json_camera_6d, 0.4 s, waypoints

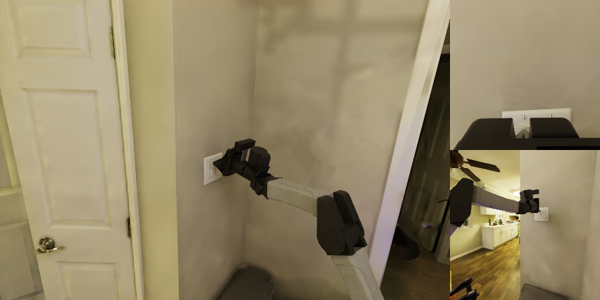R -37 56 875, -75 -39 54, 63 -17 76, 0. Camera 634, 3 -97 -25
{"arm": {"position": [-0.037, 0.056, 0.875], "rotation": [0.204, -0.906, -0.372, 0.634, -0.167, 0.755], "gripper": 0.000}}

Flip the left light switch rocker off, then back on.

{"arm": {"position": [-0.047, 0.065, 0.886], "rotation": [0.188, -0.916, -0.355, 0.640, -0.160, 0.751], "gripper": 0.000}}
